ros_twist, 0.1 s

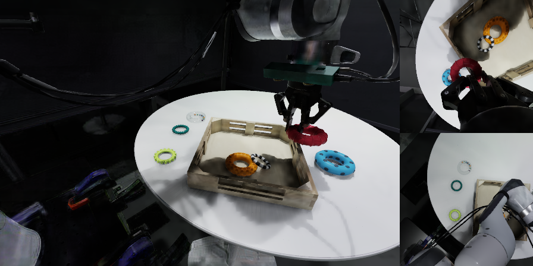R 656 -166 104, -3 -6 -100, -2 100 -6, 28. Camera 169 -328 361, 57 64 -52, 75 -66 0

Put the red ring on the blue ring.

twist: {linear: {x: 0.053, y: -0.074, z: -0.006}, angular: {x: 0.01, y: -0.03, z: -0.01}}
gripper: {position: 0.000}
